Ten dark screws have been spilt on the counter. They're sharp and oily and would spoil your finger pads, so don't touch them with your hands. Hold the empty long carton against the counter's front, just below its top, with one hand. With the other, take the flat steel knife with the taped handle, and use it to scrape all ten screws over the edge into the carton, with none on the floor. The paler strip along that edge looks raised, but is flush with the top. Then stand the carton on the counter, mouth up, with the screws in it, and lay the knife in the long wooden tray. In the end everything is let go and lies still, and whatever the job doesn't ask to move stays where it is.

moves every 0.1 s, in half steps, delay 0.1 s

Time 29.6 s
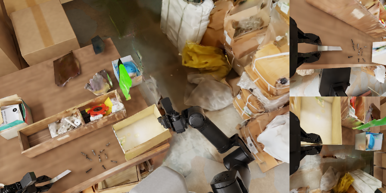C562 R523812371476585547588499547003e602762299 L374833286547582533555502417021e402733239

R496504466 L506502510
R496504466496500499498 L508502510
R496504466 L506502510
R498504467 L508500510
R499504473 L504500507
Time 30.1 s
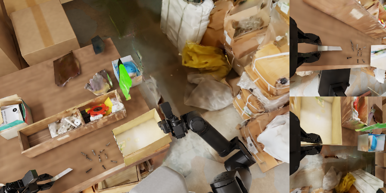C562 R522812364477586546589499546003e603764295 L376833289547582533556501417021e403733241

R498504475498502500498 L504500509
R501502473 L506500510
R497504464 L507500512
R499504465496502499498 L508500510498498500490
R498504467 L506502510
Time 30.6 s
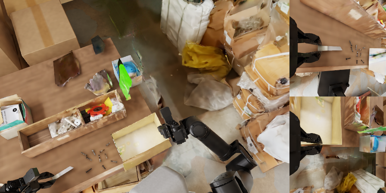C562 R522811357478586546589499545003e605765292 L377833291547582533556501417021e403732243

R496504466e517494492 L506500510
R497506464e522492493 L506500510
R499506463 L507500512
R499506471 L506502508
R499506473496500499498 L504502507
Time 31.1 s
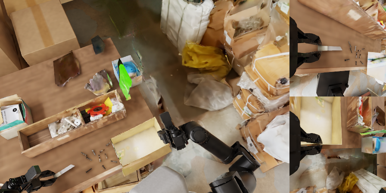C562 R522811350478586546589499545003e608765290 L378833293547582533556501417021e404731245

R501504471e515492498 L504502507
R499504465e519490499 L505500512
R499504463496500499498 L507500512
R499506463 L507500512
R499504465 L506500510
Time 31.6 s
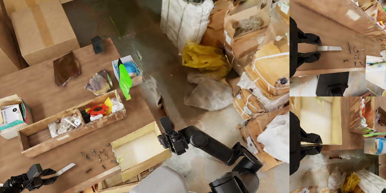C562 R522811343479587544590500544003e610764289 L379833295547582533556501417021e404731246

R499504465e515490498 L506500510
R499504465498502500498e516486502 L506502510
R501504473 L504502507
R499504473 L504500507
R499504471496500499498 L506500510
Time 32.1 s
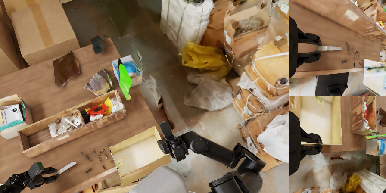C562 R522811337479587544590500543003e613762288 L380834297547582533556501417021e405730247

R499504465e511488505 L507500512
R497504464e513486505 L506502510500498500490
R499504465499500498498 L506502510
R499502465 L508500508
R497504464e508494500 L508500510
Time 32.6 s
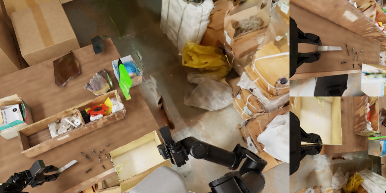C562 R521811330480588543591499542003e615761287 L381834300546582533557501418021e406730249

R499504465e509488504 L506500510
R500502475 L504502507
R498502475498500500498 L504500509
R501504471 L505500512
R499504463496502499498e503494503 L505500514
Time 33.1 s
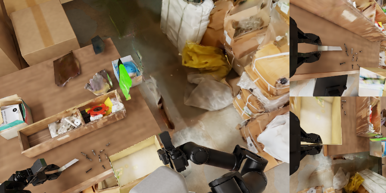C562 R521811323481588543591499542003e616760287 L383834302546582533557501418021e407729250

R499502463e504492507 L505500512
R498502467 L505500512
R498502467 L505500512
R499504465496500499498 L506500510500498502490
R499504463e503484519 L505500512
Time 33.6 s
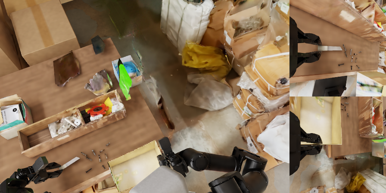C562 R521811316482589542591499541003e617760287 L384834304546582533558501418021e407729251

R499502473e505478528 L506498508
R498506477 L506500508
R492512475 L506500510
R491516469e493498513 L507502512
R494518467e493492521 L507502512
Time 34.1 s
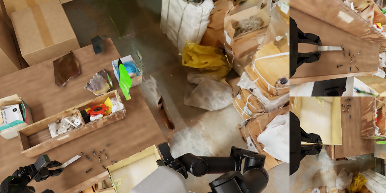C562 R520812310482589541591500541003e617758289 L385834306545583533558501419021e408728253

R493514469 L507500514
R491514469 L507500512
R491516469e488492524 L505498514
R495510478e488486532 L504500509
R493514488 L504500509
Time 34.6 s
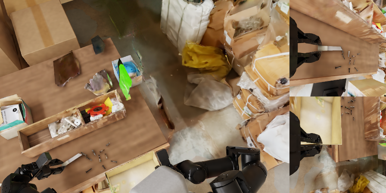C562 R518816303482590540591500540003e615757293 L387834309546583533558501419021e409728254

R485518492 L505500512500498500490
R482524491498502500498 L507500514
R482524491e472506522 L507500512
R480524491e469504523 L506500510
R480522491 L506500510
